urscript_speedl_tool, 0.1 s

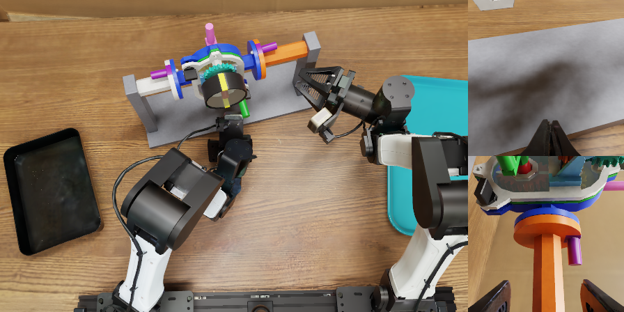R 125 721 417, -89 -1 45, 1 -100 -1, 49. L -28 883 381, 1 41 91, 100 0 -2, 3. Camera 908, -2 94 33, 100 2 0

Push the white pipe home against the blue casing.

speedl(in_tool([0.000, 0.000, 0.000, 0.00, 0.00, 0.00]), a=5) # right
rq_move(120) # right
speedl(in_tool([0.000, 0.000, -0.006, 0.00, 0.00, 0.00]), a=5) # left
rq_move(246) # left
